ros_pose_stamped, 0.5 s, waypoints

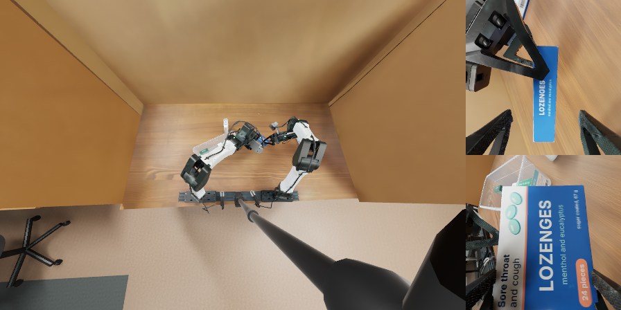R 346 -187 126, -1 81 -58, 53 -49 -69, 74. L 341 -115 166, 35 -66 -67, -55 43 -72, 64. Camera -19 43 922, 32 -1 -95, -1 -100 0
right_pose: {position: {x: 0.3464, y: -0.1873, z: 0.1264}, orientation: {x: -0.855, y: -0.245, z: -0.123, w: 0.440}}
right_gripper: {position: 0.0740}
left_pose: {position: {x: 0.3409, y: -0.1155, z: 0.1658}, orientation: {x: -0.344, y: 0.846, z: -0.406, w: 0.043}}
left_gripper: {position: 0.0639}

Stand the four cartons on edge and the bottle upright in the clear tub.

right_pose: {position: {x: 0.3463, y: -0.1875, z: 0.1261}, orientation: {x: -0.855, y: -0.245, z: -0.123, w: 0.440}}
right_gripper: {position: 0.0634}
left_pose: {position: {x: 0.3604, y: -0.1397, z: 0.1394}, orientation: {x: -0.353, y: 0.843, z: -0.402, w: 0.055}}
left_gripper: {position: 0.0450}
